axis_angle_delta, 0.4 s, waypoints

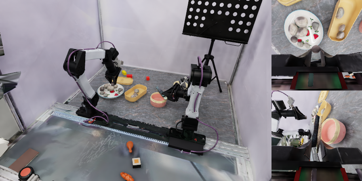R 245 -118 103, 30 94 -18, 33 -28 -90, 32. L 240 249 130, 36 -11 -93, -15 -99 5, 32. Camera -778 -256 817, 79 26 -56, 32 -95 0

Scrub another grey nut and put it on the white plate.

right gripper: 0.0
left position: 2.8 5.4 -3.0; rotation: 0.86 -0.41 -0.30 11.2; gripper: 0.0
